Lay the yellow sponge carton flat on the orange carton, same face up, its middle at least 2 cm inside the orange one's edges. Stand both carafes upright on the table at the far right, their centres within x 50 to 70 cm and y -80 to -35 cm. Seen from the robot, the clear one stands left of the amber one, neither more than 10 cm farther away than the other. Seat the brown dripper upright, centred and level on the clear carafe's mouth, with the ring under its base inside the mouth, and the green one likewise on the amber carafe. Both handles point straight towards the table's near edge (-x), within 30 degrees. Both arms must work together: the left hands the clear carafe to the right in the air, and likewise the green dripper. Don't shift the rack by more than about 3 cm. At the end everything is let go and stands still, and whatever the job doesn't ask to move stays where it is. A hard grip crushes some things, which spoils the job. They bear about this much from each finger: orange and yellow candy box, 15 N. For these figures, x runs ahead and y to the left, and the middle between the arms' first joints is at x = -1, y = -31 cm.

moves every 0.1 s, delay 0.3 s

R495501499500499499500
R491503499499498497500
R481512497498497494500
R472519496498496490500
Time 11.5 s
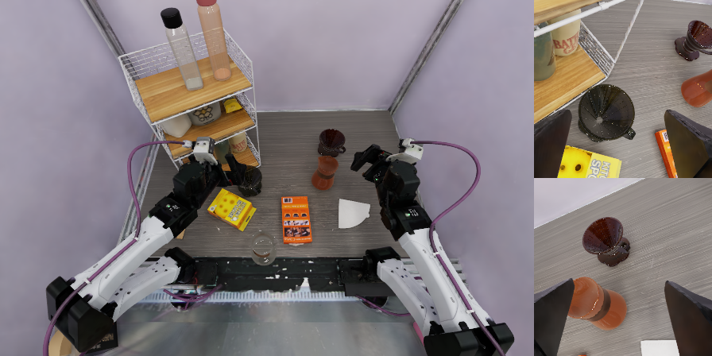C560 R580656356513523596593532480087 L471656352533527590592470476086

R470529496498496488500
R474530498499498487500
R483524500501501488500
R483520501503501489500
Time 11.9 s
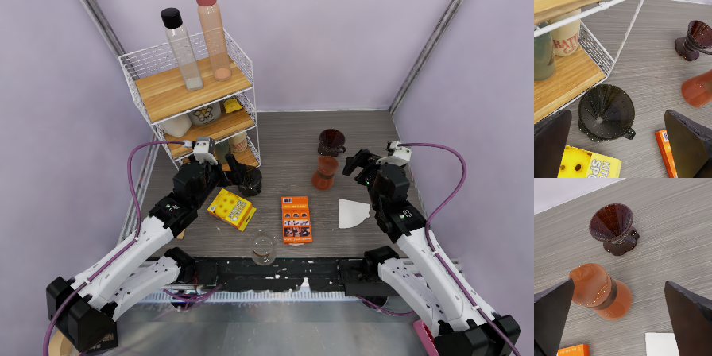C560 R570663354505527596596526487087 L471656352533527590592470476086

R482518502504500490500
R481518502505500491500
R488508503505501494500
R490503503506502496500
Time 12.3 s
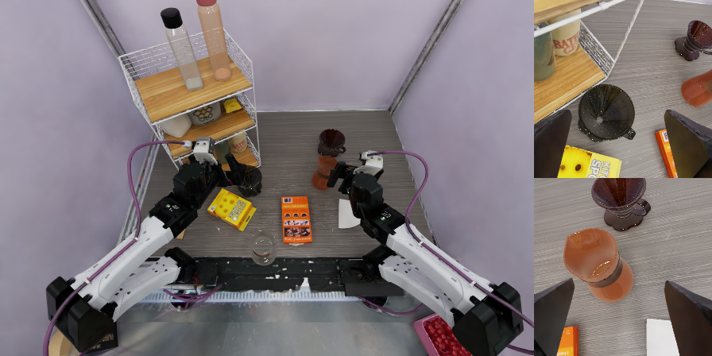C560 R563675352504531595599513491087 L471656352533527590592470476086

R492499503506502497500
R490501503506501497500
R491504502504501496500
R493503502503501497500
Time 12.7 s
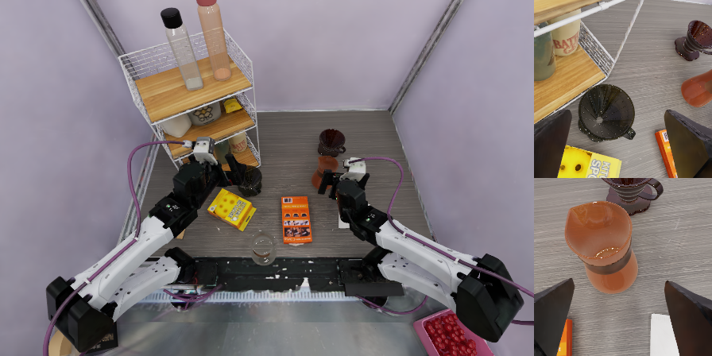C560 R559681352504532595600507493087 L471656352533527590592470476086

R494500502503501498500
R495498501504501499500
R495499501504501498500
R495502500503501497500
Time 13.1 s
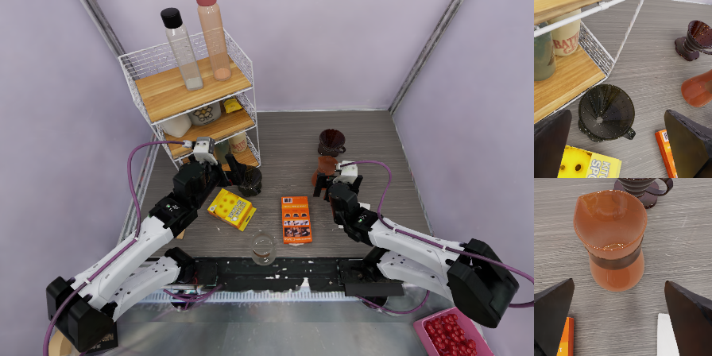C560 R555685352504531595600503495087 L471656352533527590592470476086

R496501501503501497500
R498498501503501498500
R499496501503501499500
R500494501503501500500
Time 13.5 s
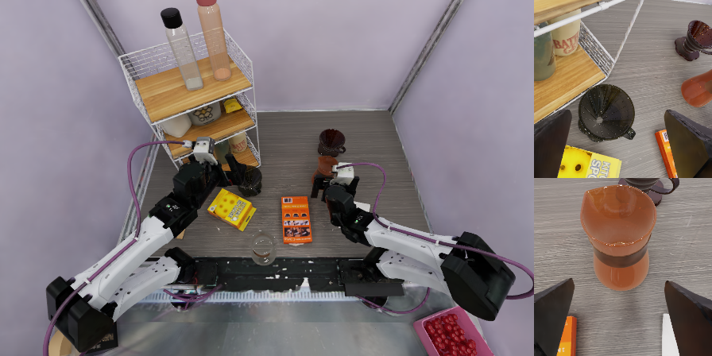C560 R554687352504531595600501496087 L471656352533527590592470476086

R500495501
R500495501
R501495500
R500496500
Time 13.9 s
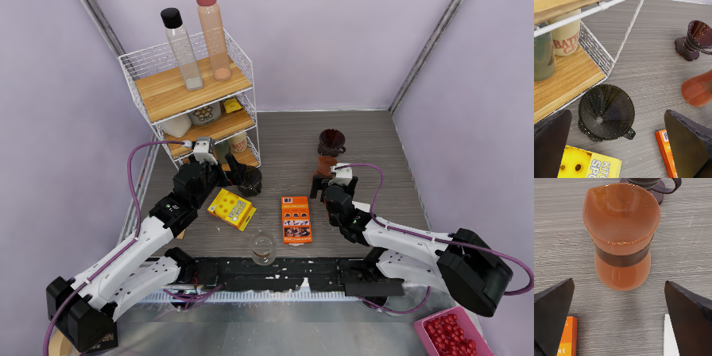C560 R553687352504530595600501496087 L471656352533527590592470476086

R501497500
R501498500
hold
hold
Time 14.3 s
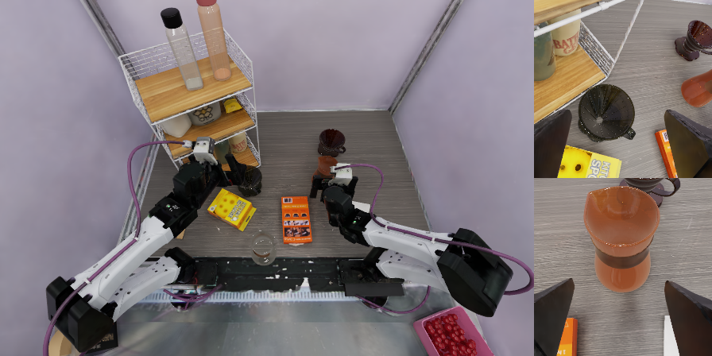C560 R553686352504529596600501495087 L471656352533527590592470476086

hold
hold
hold
hold
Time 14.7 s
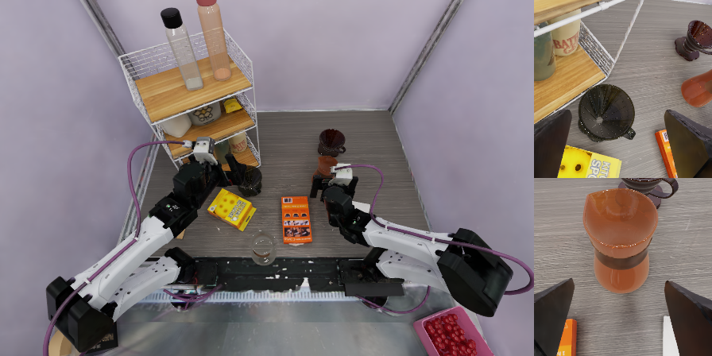C560 R554686352505528596600500495087 L471656352533527590592470476086

hold
R500501506
R500502512
R501506526
R500509539
R496503535
R490496538503497504500
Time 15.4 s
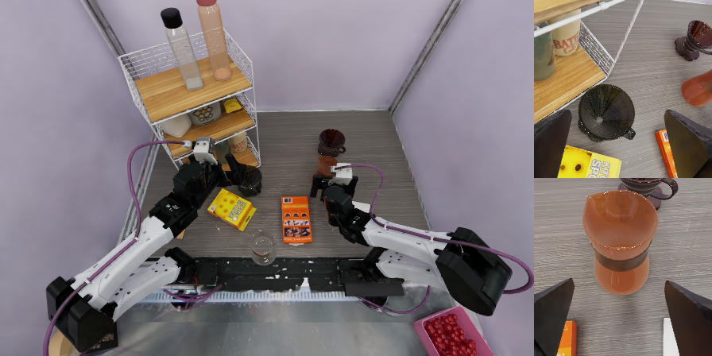C560 R555688354506529595600499494087 L471656352533527590592470476086

R487490539506496505500
R488491536505496505500
R492494529504497504500
R491489518504496504500
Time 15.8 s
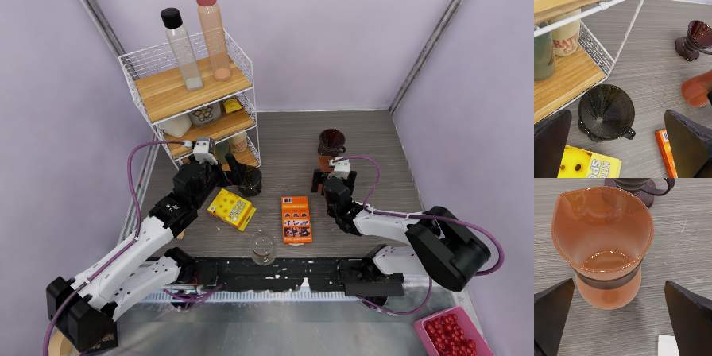C560 R557693361509532594600496492087 L471656352533527590592470476086

R490487514505497504500
R492488512504498503500
R493490511503498503500
R494491510502498502500
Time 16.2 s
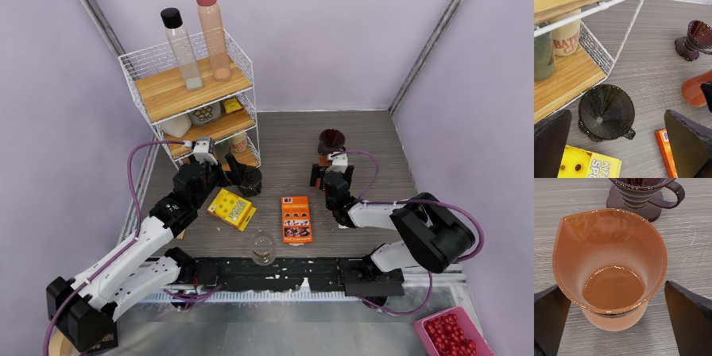C560 R556694366507531595600498493087 L471656352533527590592470476086

R494491510502498502500
R495493508502499502460
R497497505501499501460
R499500501500500501460
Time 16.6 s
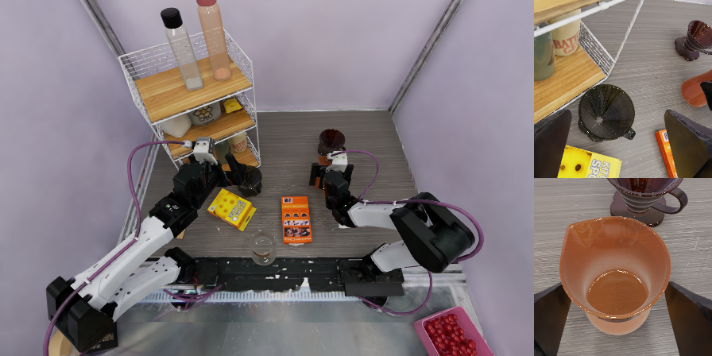C560 R555692368506529595600499494087 L471656352533527590592470476086

R500500500500500500460
R500500500500500500460
R500500500500500500460
R500496500 L497500493499500501460
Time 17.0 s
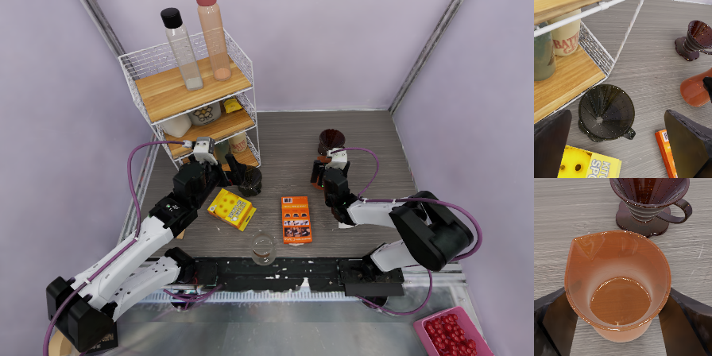C560 R554691369505528596600500495069 L471656352533527590592470476086

R500491500 L494500485498500501460
R502482500 L489500472495499502468
R505473500 L485500462494499503495
R506467501 L485503459492498504500
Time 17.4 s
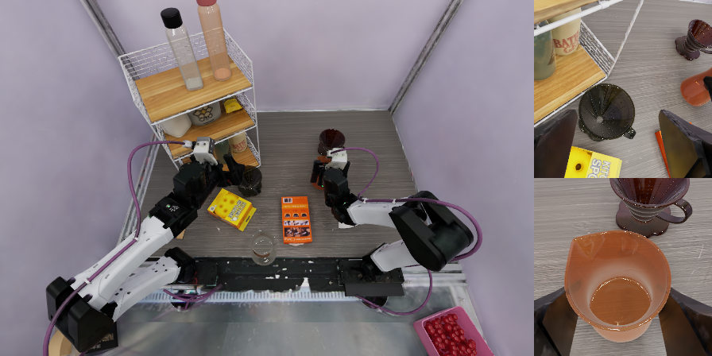C560 R554691369505529596600500495069 L471656351533529590592470476048

R515462505502502501490 L488508458489497506500
R523463507 L493512457487496507500
R526470506 L495511463487495507500
R530473507500501499490 L497513466487493507500
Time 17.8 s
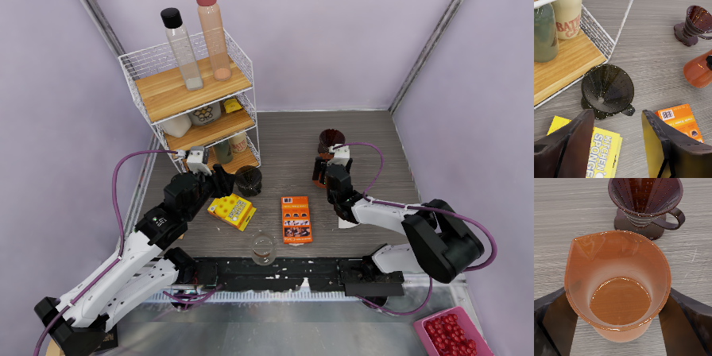C560 R555684370505529596600501495069 L468655339534532588592471475044

R530474507500500499490 L497513471488490507500
R533473509 L501513471487490508500
R524476507501500500490 L499511481490490506500
R522473508 L498511482491489507500
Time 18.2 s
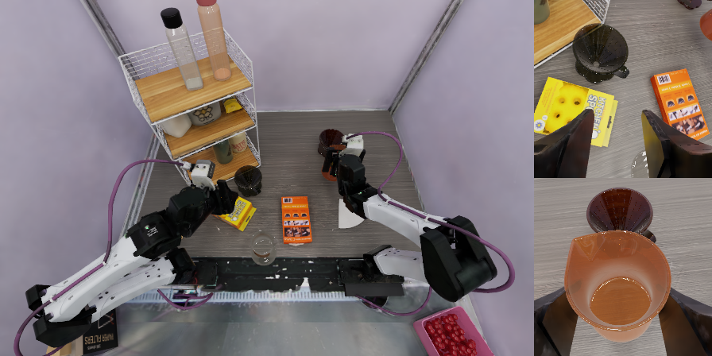C560 R566677373509530595600500491069 L471659326534545583593473476044

R523473508503498501490 L498510480491489506500
R530469510503499501490 L504509473490491506500
R525471508504500500490 L503507480492492505500
R521473511504499500490 L501510479492490506500
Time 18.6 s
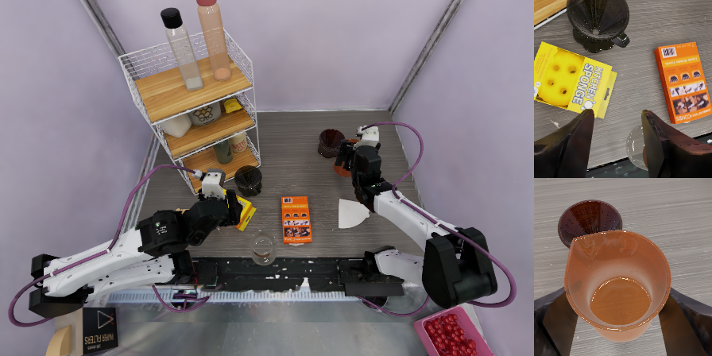C560 R575673375511532594599500488069 L475664319528556578596478481044

R520477514504499500490 L502510476491490506500
R526478518504500500490 L508510470489491507500
R530488525504503499490 L511512467488492507500
R526499530504504499490 L509515466487492509500
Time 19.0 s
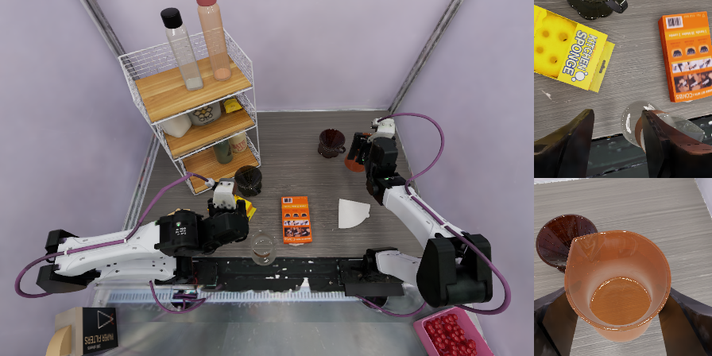C560 R585668378513532594599500486069 L479669310522568570598483486044

R519505532504504499490 L508515466487493508500
R518505536506505499490 L504508472489494505500
R520499539509506499490 L501505480491494504500
R522495543512508498490 L499503485493495503500
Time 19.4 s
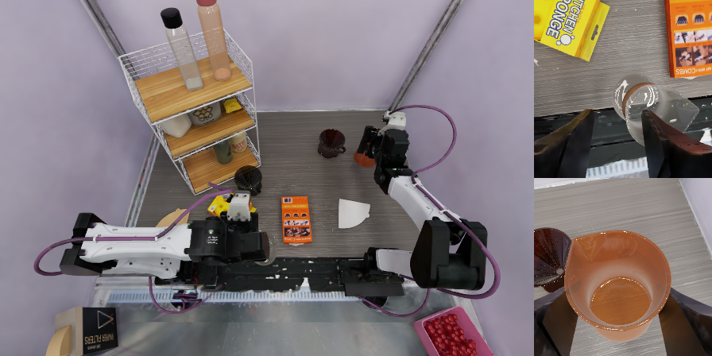C560 R595673384519537591598499480069 L486675299513578562599491491044

R517488534512506498490 L497500490495496503500
R518489533512508498490 L496499493497497503500
R520489534512509498490 L495497496499498503500
R524492540512510498490 L495496498
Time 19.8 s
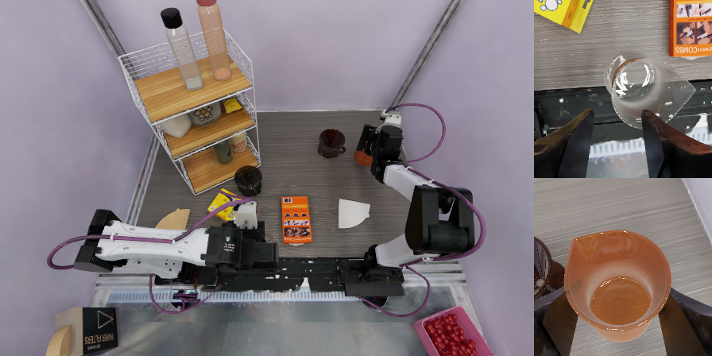C560 R599682394523539589597498476069 L488677294510582556600492495044

R520496543510506499490 L495496499
R513495543509502499490 L495496500
R500486541510494500490 L495496500
R489479537511488501490 L496498500
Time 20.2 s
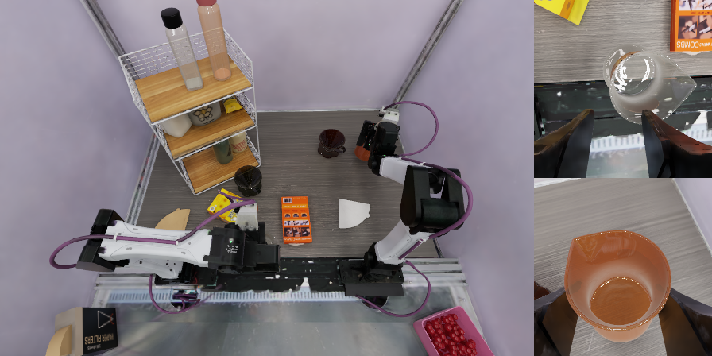C560 R604687403528537589596497471069 L488677293509583555600492497044

R486476526510488501490 L497499500
R487483520509490500490
R490490515508492499490
R492495514507493499490
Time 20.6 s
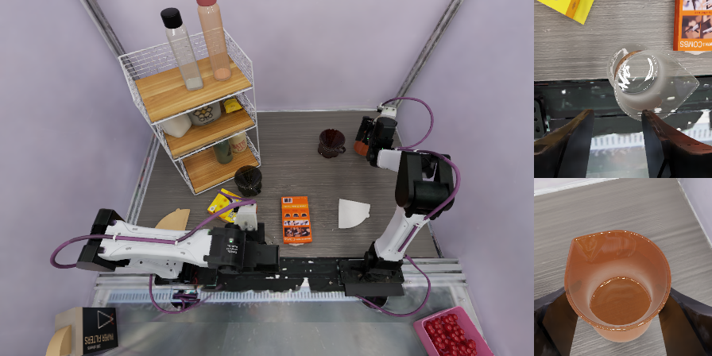C560 R604689412523536591597500476069 L487676293507583555600494497044

R494494511507495499490
R496490510508497499490 L502500501
R498493508506498500490 L502500501
R498495506506499500490
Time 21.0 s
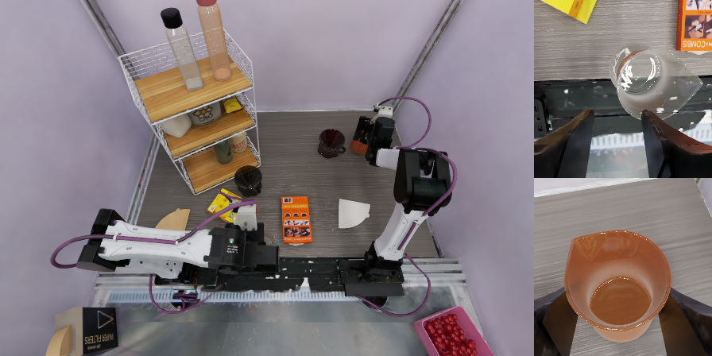C560 R601691414517535592598500482069 L487676293506583555600495497044

R499498505505499500490 L502499501
R499499504504499500490
R499501502503499500490
R499502501
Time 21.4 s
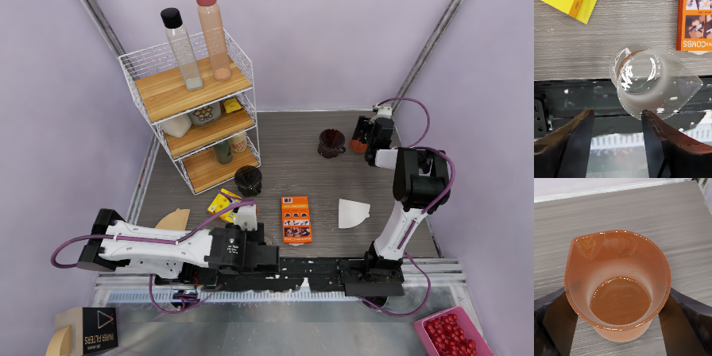C560 R601691416516532593599501483069 L487676293506583555600495497044

R499502500
R499502500
R499501499
R499502499
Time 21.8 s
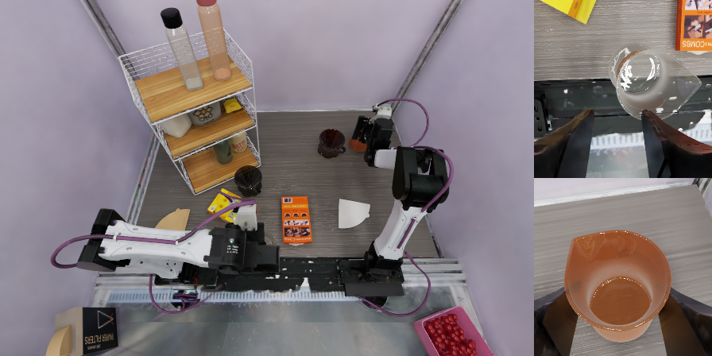C560 R601692416516531594599501483069 L487676293506583555600494497044

R499502499
R499502499
R499501499
R499501498
R499502498
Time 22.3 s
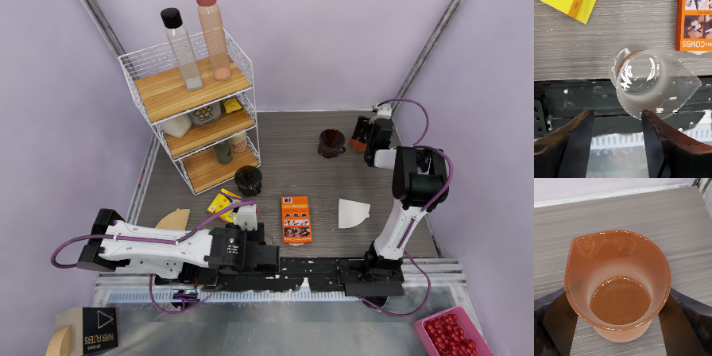C560 R601692417515530594599501484069 L487676293506583555600494497044

R499501498
R499501498
hold
hold
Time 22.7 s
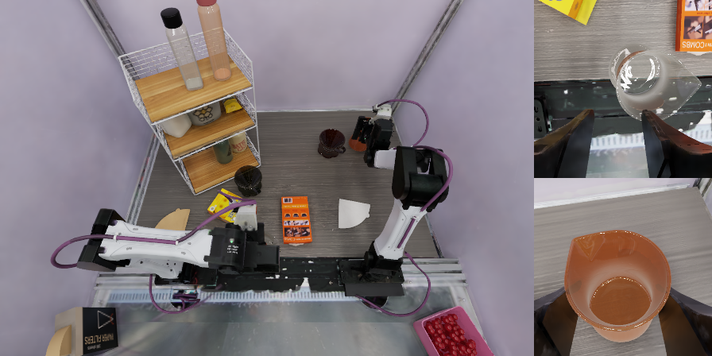C560 R601692417515529594599501484069 L487676293506583555600494497044

hold
hold
hold
R500501499500500500519
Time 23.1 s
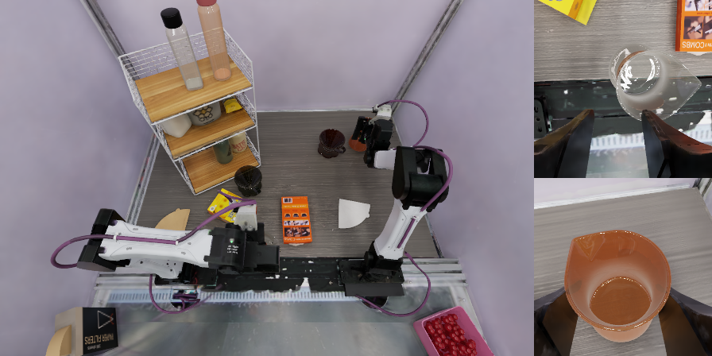C560 R601692416515529595599501484069 L487676293506583555600494497044

R500501499500500500519
R500501499500500500518
hold
R500498501
R500498501
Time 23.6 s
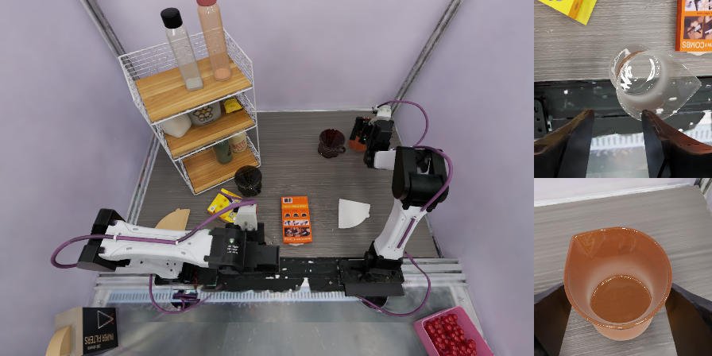C560 R601692416515529594599501484086 L487676293506583555600494497044

R500498501
R501498501
R500498501
R501498501
R501498501
R500494497
R499491494
R497481484
R496470475
R495458468500500500500
R495453465
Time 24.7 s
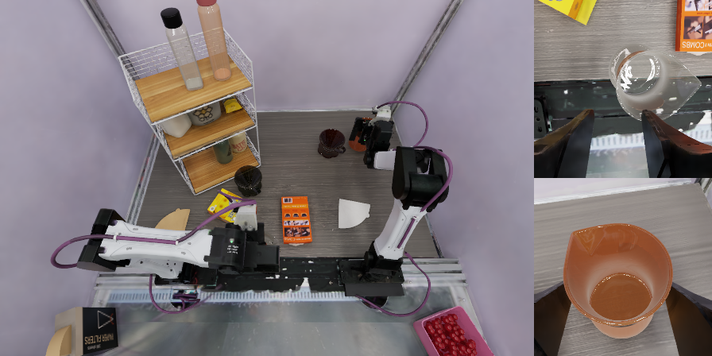C560 R600693415515530594599501484086 L487676293506583555600494497044

R497457466495498500500
R498466467490497501500
R501472472485495502500
R502472476482494502500
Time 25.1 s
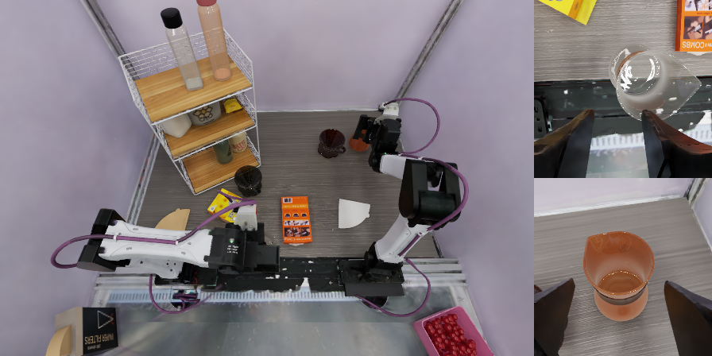C560 R600675406515525596599501484086 L487676293506583555600494497044

R504468480482493502500
R501468480483492502500
R498480480484492502500
R497490481485493502500
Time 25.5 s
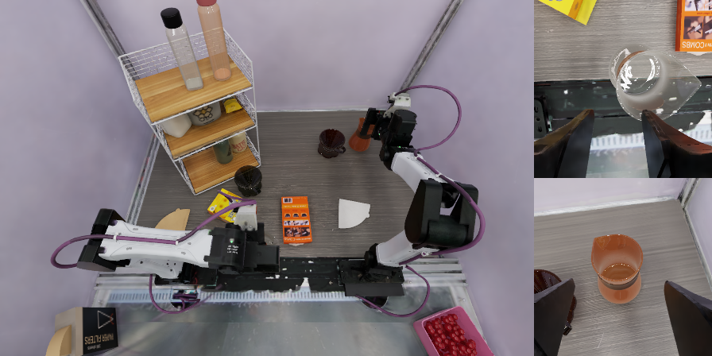C560 R601663400512533594599501487086 L487676293506583555600494497044

R496501485488495501500
R496503488491496501500
R497501492495497500500
R498497495497498500500
